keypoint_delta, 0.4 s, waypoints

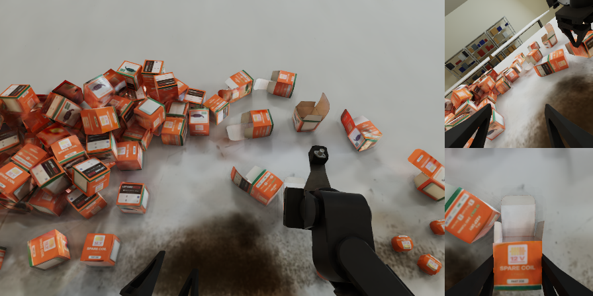R 175 515 193, 2 92 39, 100 0 -7, 47. L -53 461 71, 32 6 95, 76 58 -29, 62. Camera 579, 3 84 54, 100 -4 0

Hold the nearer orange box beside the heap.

R524463466420450512400481550 L467445547578495414599552474
